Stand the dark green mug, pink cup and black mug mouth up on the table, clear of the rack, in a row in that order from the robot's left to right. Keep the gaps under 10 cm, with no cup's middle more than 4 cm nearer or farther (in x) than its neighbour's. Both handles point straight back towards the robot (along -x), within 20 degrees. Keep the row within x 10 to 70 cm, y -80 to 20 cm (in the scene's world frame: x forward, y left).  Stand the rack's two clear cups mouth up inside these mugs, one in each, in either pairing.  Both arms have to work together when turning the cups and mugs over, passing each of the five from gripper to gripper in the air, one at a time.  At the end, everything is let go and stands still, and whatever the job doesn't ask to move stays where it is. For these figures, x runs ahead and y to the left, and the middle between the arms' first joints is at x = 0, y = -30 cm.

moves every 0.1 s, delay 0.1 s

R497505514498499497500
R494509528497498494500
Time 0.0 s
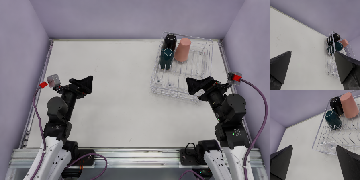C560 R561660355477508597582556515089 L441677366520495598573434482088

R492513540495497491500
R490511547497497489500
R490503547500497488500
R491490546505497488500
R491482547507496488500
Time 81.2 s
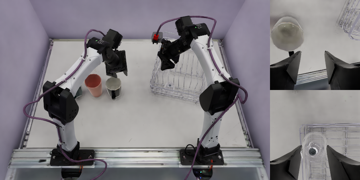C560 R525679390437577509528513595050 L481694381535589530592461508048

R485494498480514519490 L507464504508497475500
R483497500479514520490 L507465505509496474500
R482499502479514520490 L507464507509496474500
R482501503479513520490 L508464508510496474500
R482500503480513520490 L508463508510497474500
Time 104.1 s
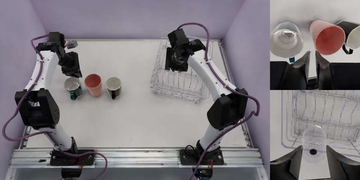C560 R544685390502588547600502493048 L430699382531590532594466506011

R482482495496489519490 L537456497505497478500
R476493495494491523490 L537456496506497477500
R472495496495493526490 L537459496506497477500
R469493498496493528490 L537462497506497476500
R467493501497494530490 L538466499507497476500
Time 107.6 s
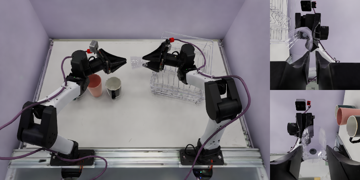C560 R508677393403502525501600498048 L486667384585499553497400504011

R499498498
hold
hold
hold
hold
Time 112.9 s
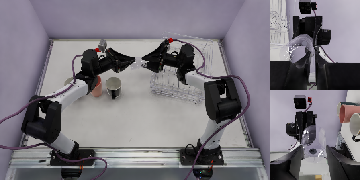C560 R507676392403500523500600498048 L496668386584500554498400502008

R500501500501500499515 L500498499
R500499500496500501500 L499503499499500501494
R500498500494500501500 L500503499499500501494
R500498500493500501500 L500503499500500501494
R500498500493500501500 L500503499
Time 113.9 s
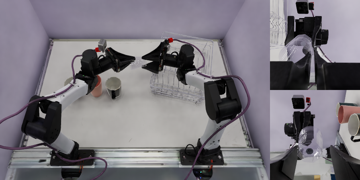C560 R508676392403501523501600498063 L496666386584498554496400502006

R543497499501506500500 L494506499498501510494
R542496491502509500500 L490508499496502518494
R539492482503513500500 L487510498494504525494
R537485479505517500500 L483505499494505528494
R536483480506521500500 L481510497493506530494
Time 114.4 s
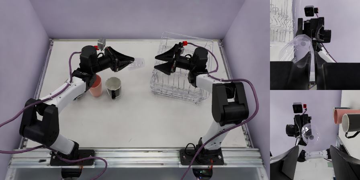C560 R525678392406503534501600494063 L494666386584509553509400504006

R535484482506524500500 L481520493491507532494
R525490491504518500500 L481527490489507533494
R515495498503512500500 L481532491488506534494
R506499503502506500500 L480540495487505535494
R503504503500504500500 L480545495486504536494
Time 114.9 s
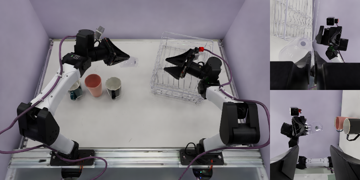C560 R535672386415500552500600499063 L489663385580536549540408502006

R503504502 L480546493487505536494
R503504501 L480543490488505536494
R502503500 L482541488489506536494
L483541487490506535494
L482543488490505535494
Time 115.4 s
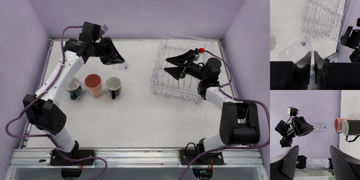C560 R535674386416501554500600497063 L484672385562565544570429506006

R501497500 L481544489490505536494
R501497500 L482543491491504535494
R500497499 L483540492492504532494
R500497499 L484536491493503527494
R499498499 L485530493493503523494
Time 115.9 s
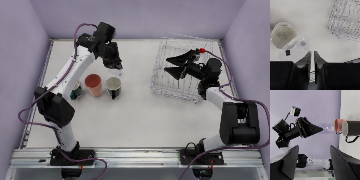C560 R536674386416501555500600498063 L480683383538584538590457505006

L487524495494502519494
L490522496495502517494
L491522495495502516494
L492521494494502515494
L492522494494502515494
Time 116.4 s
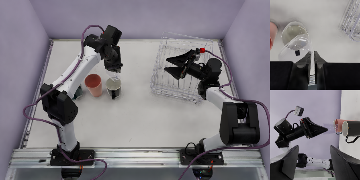C560 R536674386416501555500600498063 L478689383525590537596472504006

L492521494494502514494
L493517495494502511494
L494513494494502509494
L494512494494501507494
L495512495494501507494
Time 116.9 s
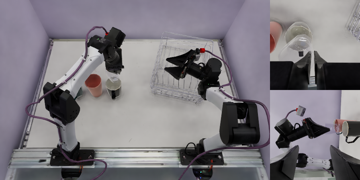C560 R536674386416501555500600498063 L477691382518591536598479503006

L496511495494501506494
L496510495494501506494
L497507494496501504494
L497502495498500502494
L498499497
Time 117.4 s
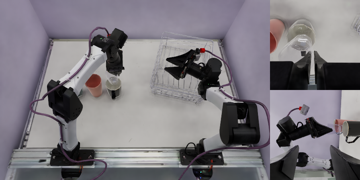C560 R536673386416500555500600499063 L476695382514594531599485503006

L499498499
L499498499
L500498499
L500498499
L500498499
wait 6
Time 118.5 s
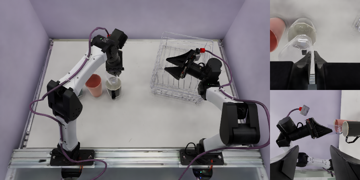C560 R536673386416500555500600499063 L476694381513594531599485503006

hold
hold
L501501502
hold
hold
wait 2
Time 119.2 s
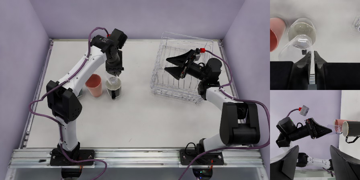C560 R536673386416500555500600499063 L476694381513594532599485503006

hold
L499516501
L498531502
L498536502
L499535504
L503527508503501498494
L503525508504501498494
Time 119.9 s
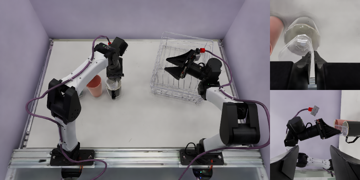C560 R536673386416500555500600499063 L475708379512595528599487503006

L503519507503501498494
L502516506503501498494
L501513505503500498494
L500512504
L500509503
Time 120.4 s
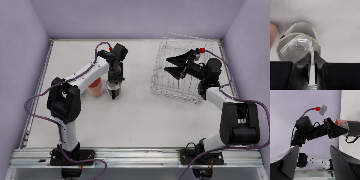C560 R536673386416500555500600499063 L476715380512595530599486503006

L500505503
L500505502
L500506501
L499507501
L499505501
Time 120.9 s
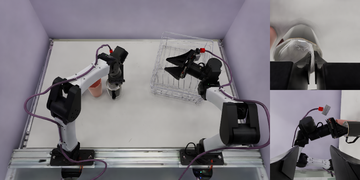C560 R536673386416500555500600499063 L476719381513594531599485503006

L498503500
hold
hold
hold
hold
L499500500499501500514
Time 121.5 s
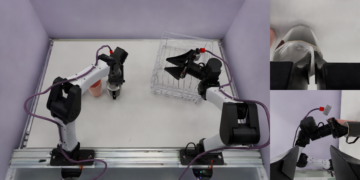C560 R536673386416500555500600499063 L476720381513594532599485503006

L499500500499501500505
hold
hold
hold
hold
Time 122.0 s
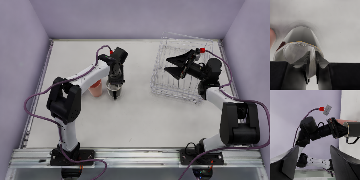C560 R536673386416500555500600499063 L476720381513594532599485502011

hold
hold
hold
L500479499
L499459499
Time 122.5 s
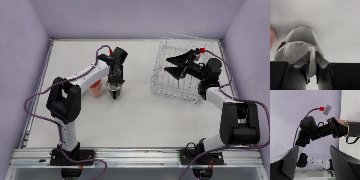C560 R536673386416500555500600499063 L475720381513594531599485502011

L494443497502500501500
L487437493504500501500
L471446480506499504500
L460451473508499505500
L450455470512498507500
